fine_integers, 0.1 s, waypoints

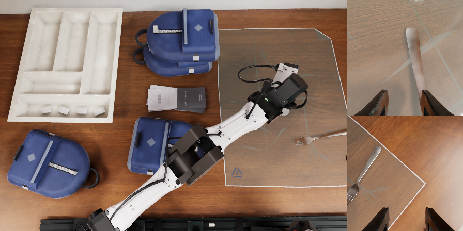R 184 -434 213, 35 -36 -87, -72 -70 0, 35. L 469 -268 28, 62 -41 -67, -37 -91 21, 32. Camera 59 55 896, 32 3 -95, 5 -100 -2
18408,-43351,21278,26298,-11153,7028,3476,46902,-26774,2754,25615,-3778,10523,3159

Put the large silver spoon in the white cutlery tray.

18403,-43337,21229,26334,-11105,6991,3437,47662,-27526,1843,25433,-3796,10780,3200
